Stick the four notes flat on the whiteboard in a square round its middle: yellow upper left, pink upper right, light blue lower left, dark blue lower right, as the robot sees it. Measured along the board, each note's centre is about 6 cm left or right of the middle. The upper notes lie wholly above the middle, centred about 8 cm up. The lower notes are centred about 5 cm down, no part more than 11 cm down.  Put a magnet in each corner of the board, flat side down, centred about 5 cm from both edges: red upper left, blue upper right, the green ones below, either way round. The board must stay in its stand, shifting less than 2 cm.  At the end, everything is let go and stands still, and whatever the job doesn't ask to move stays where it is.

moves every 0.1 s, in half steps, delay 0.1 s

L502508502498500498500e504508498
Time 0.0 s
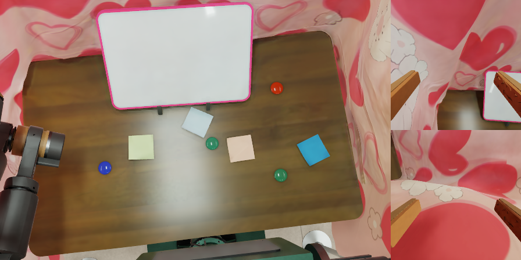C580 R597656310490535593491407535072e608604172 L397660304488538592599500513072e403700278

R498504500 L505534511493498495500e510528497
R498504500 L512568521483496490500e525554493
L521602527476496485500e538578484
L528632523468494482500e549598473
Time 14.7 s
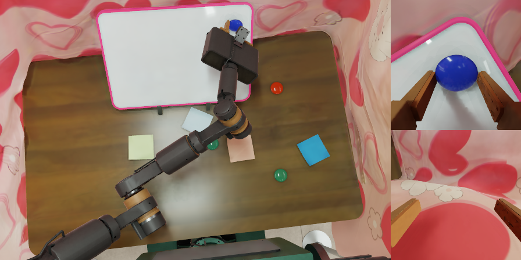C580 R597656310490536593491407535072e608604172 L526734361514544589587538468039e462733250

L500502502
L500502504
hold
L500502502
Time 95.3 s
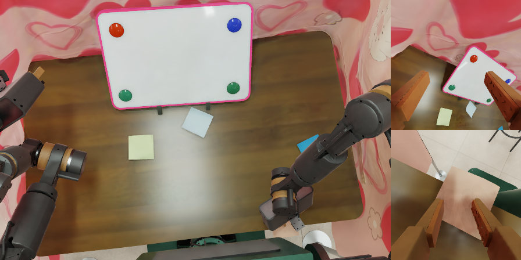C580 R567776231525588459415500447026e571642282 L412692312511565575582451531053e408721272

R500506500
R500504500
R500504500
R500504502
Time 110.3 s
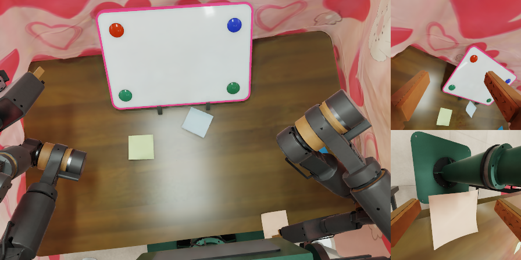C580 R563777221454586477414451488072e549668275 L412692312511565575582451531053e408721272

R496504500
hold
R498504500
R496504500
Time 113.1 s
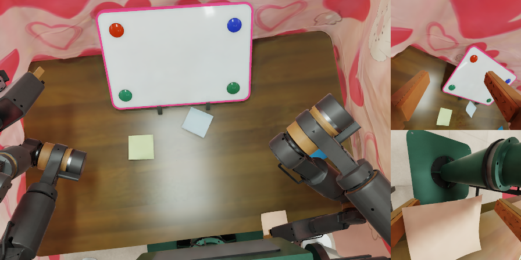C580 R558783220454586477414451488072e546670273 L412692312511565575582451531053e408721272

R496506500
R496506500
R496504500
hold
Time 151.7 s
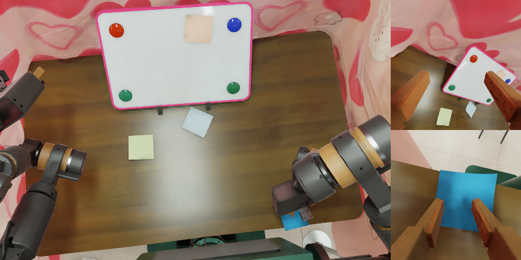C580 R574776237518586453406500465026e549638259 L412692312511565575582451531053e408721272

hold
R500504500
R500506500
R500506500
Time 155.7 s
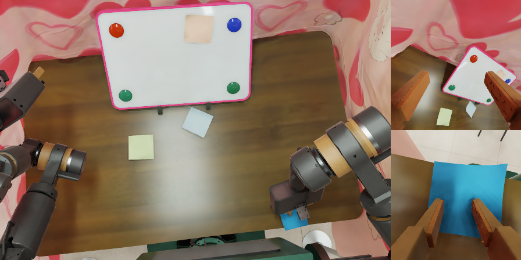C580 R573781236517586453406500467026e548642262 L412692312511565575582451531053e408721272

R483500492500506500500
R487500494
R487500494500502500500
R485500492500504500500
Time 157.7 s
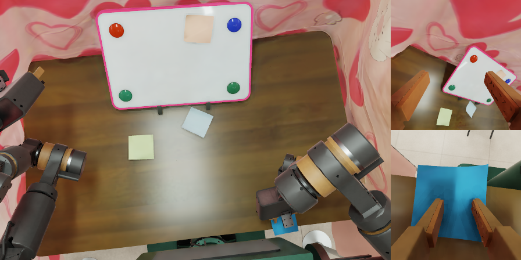C580 R562781231512586451403500477026e542643254 L412692312511565575582451531053e408721272

R496500498
R496500498
R494500497500502500500
R494500497
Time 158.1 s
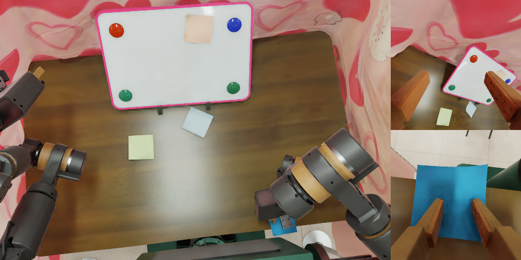C580 R561781231511586451403500478026e541643252 L412692312511565575582451531053e408721272

hold
Re493502491
Re493502491
hold
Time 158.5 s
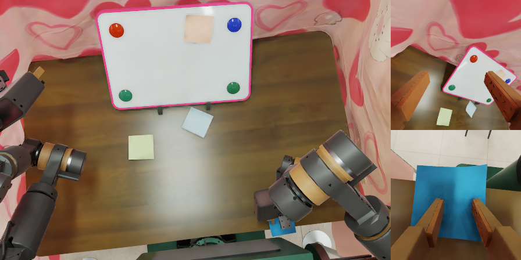C580 R561781231511586451402500478026e540643251 L412692312511565575582451531053e408721272

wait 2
R498500500
R496500498502500498500
R491500495
R485500492
R483500490
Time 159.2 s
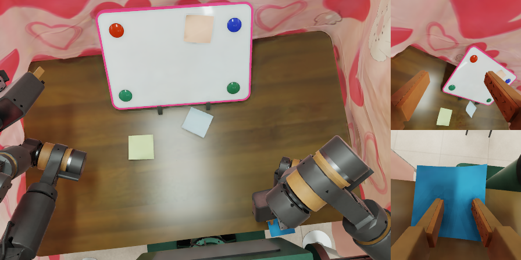C580 R559781230512587452402501478026e539643249 L412692312511565575582451531053e408721272

R485500490
R493494495
R496490500
R500486500500500500540
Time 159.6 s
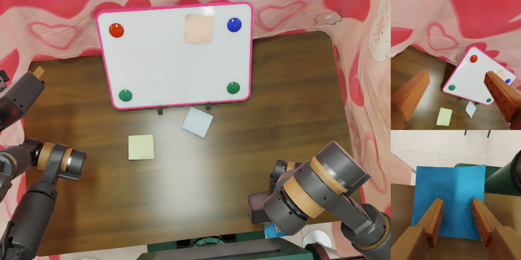C580 R557780229511587452402501478026e538642246 L412692312511565575582451531053e408721272

R500482500500500500540
R500480500500500500537
R500482502500500502525
R500490502500500500514
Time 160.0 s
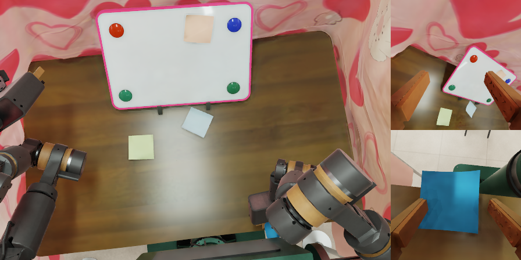C580 R557776229511587452402500478070e538639243 L412692312511565575582451531053e408721272

R500490500e494496479
R498484498
R500482500
R500482502
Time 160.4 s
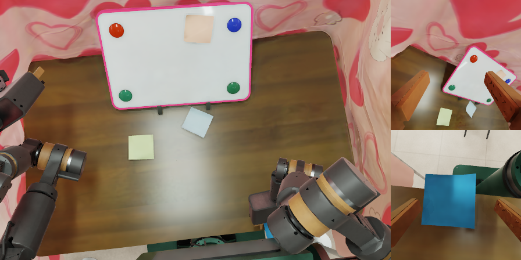C580 R557773229512587452402501478072e538637240 L412692312511565575582451531053e408721272

R500482500
R500482500
R500490500
Re493504487
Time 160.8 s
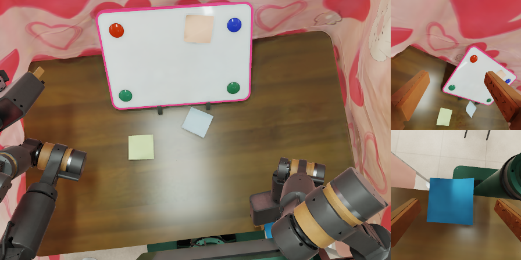C580 R557770229512587452402501478072e539635238 L412692312511565575582451531053e408721272

Re493506489
hold
hold
hold
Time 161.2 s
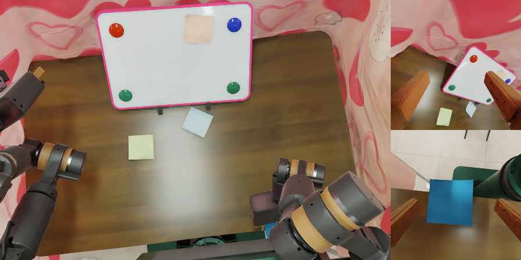C580 R557770229512587452403501478072e539635237 L412692312511565575582451531053e408721272

Re502500502
R504500500500496502500e502498504
R510500497498488504500e502500504
R517500496498482504500e503498506
R521500496498478504500e505496509
R525500495495474506500e507496509
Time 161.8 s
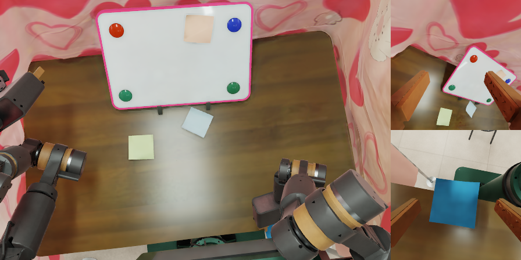C580 R560770229515587452406498466072e539635238 L412692312511565575582451531053e408721272

R527500493495470507500e507496511
R531500494495464507500e509494511
R533498494493460509500e509494513
R535498494491458511500e510494515
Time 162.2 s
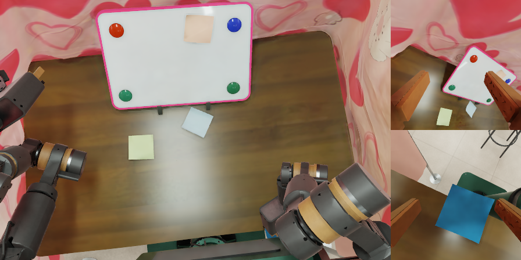C580 R567770227523586454420490441072e541634240 L412692312511565575582451531053e408721272

R537498494488452513500e512494517
R537498496488448515500e512494517
R537498496488446517500e512494517
R535498496484444516500e514494520
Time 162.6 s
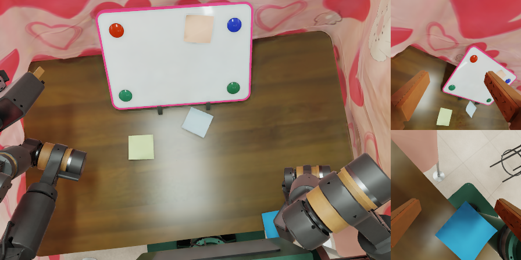C580 R576769227532585458451476416072e544632244 L412692312511565575582451531053e408721272

R532498498484442516500e514496522
R530500499484440520500e516494520
R528500499479436522500e516496522
R526500501479434522500e518496522
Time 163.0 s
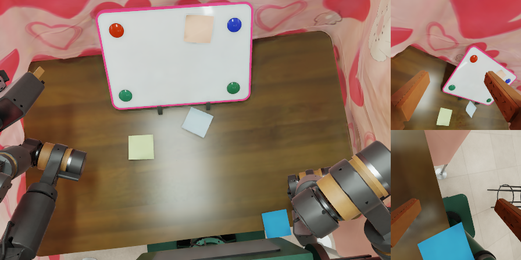C580 R583769227539584463500460408072e547631248 L412692312511565575582451531053e408721272

R522500503479434524500e518494522
R518502502477432524500e518496522
R512504501477432524500e518498522
R508504501477432526500e520496522
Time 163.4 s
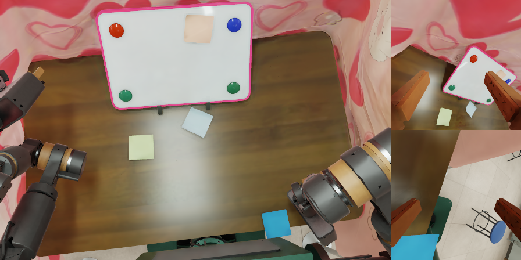C580 R587770228541586470553451431072e551630253 L412692312511565575582451531053e408721272

R504504500477432528500e520496522
R498504500479432528500e520496520
R492504497479430528500e520496520
R489504495479432528500e520498520
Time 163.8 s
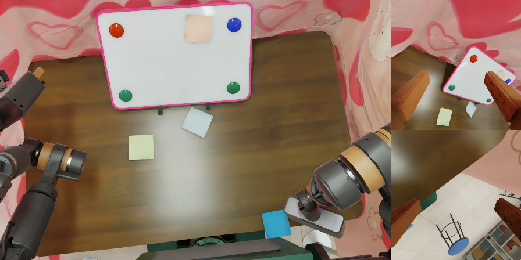C580 R587771228537590477589458480072e555629257 L412692312511565575582451531053e408721272

R487504494481434528500e520498520
R483504494481434528500e520498520
R477502491483436528500e520498518
R475502489484440530500e520498518
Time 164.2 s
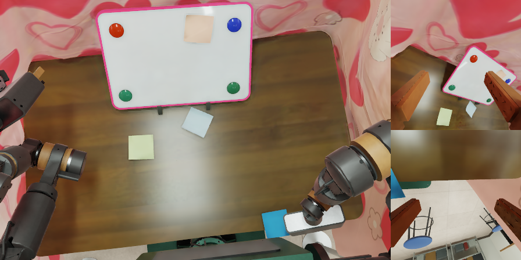C580 R583772227528594480592479533072e559629262 L412692312511565575582451531053e408721272

R473500487485442528500e518500518
R473498487487444527500e517498514
R471498487489448527500e517500514
R472496485491450527500e515500514
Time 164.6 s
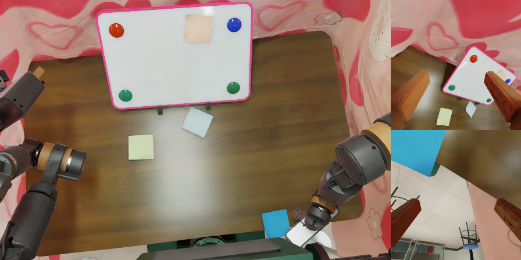C580 R577772224516597480570503571072e562629265 L412692312511565575582451531053e408721272

R472494485493454525500e515500512
R474494485494460521500e515500514
R476494485494464521500e515502514
R478492485496468520500e513500510
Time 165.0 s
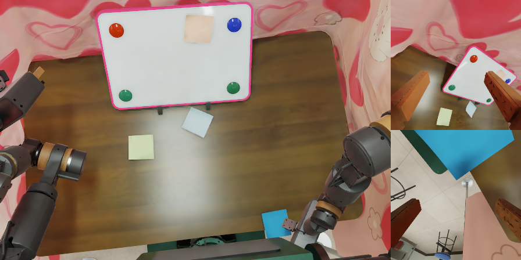C580 R571771221505597478541518590072e565629268 L412692312511565575582451531053e408721272

R479492488496472516500e509500507
R483494488496476514500e507500507
R487496492499482512500e505502507
R491496495499488508500e506500505
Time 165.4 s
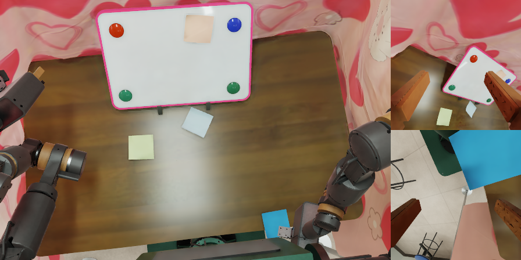C580 R568769218499597477521523595072e567629269 L412692312511565575582451531053e408721272

R494498497500494504500e504500502
Re500500500
hold
hold
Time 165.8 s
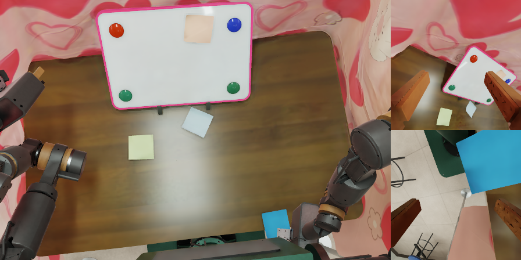C580 R567769218498597476518524595072e568629270 L412692312511565575582451531053e408721272

hold
hold
R500500500500498502500e502502504
R500504502502494504500e500506504
R501508506501488506500e494508503
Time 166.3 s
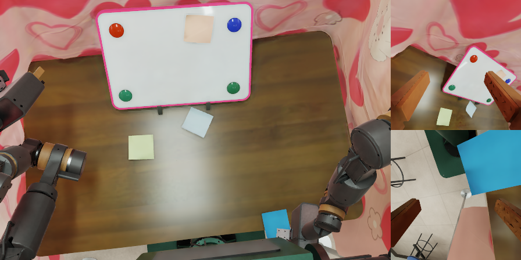C580 R566769218496597477515524596072e567630270 L412692312511565575582451531053e408721272

R503510508503480508500e491512505
R503514512505474511500e489516507
R503516512507470513500e487522509
R503518512508464515500e485524508
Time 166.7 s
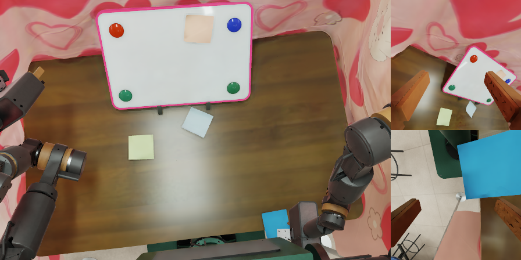C580 R566772221492598479494520598072e565633271 L412692312511565575582451531053e408721272

R505518513508460515500e483526508
R505518511508456517500e483528508
R505518511508454517500e481530508
R503516510510452519500e481530506
